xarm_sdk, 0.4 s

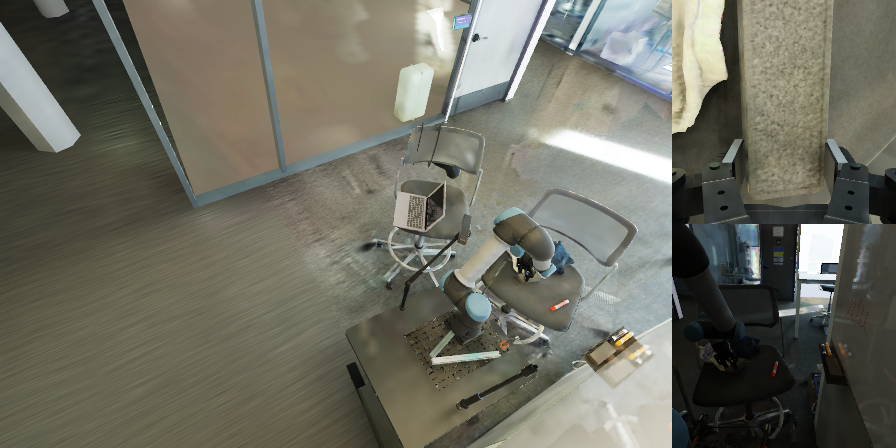R 506 72 26, -11 -32 -94, -28 -90 34, 47. Camera -904 -302 1730, 29 56 -78, 88 -47 0
arm.set_servo_cartesian([506.2, 72.5, 25.7, 160.4, 0.4, -17.6])
arm.set_gripper_position(468)

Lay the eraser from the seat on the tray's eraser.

arm.set_servo_cartesian([509.5, 68.3, 29.6, 160.5, 0.1, -17.6])
arm.set_gripper_position(68)
